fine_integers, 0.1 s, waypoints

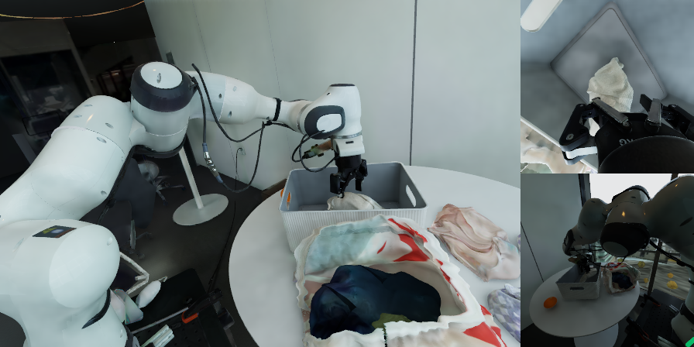R 703 144 112, -1 -1 -100, 99 15 -1, 88. Camera 188 -392 556, 36 85 -40, 87 -46 -20
70290,14387,11198,-20466,-23769,191,8794

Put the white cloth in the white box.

70315,14517,11425,-20627,-23686,90,8800
